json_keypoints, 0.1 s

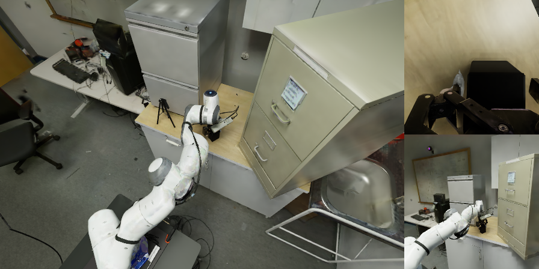R 778 -55 54, 0 -10 -99, -89 45 -5, 82. Camera 108 -350 1098, 49 28 -82, 50 -87 0
{"arm": {"points": [778.5, -42.6, 173.7, 823.5, -78.3, 56.7, 732.9, -32.0, 52.0]}}

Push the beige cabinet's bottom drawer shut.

{"arm": {"points": [769.3, -36.6, 231.6, 814.5, -72.7, 114.7, 723.8, -26.7, 109.8]}}
